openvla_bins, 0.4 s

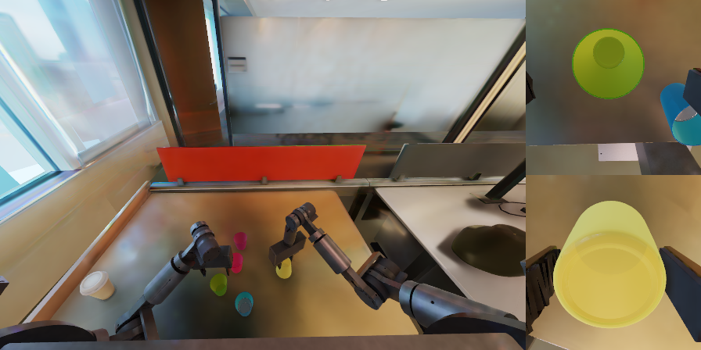R 104 418 808, -2 81 58, 86 -28 43, 58. L -202 425 737, 3 82 58, 100 -4 0, 96. Base. Camera 933, 0 -82 -58

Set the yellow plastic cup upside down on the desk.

130 142 138 128 129 123 128 127 141 136 128 126 133 255 128 128 128
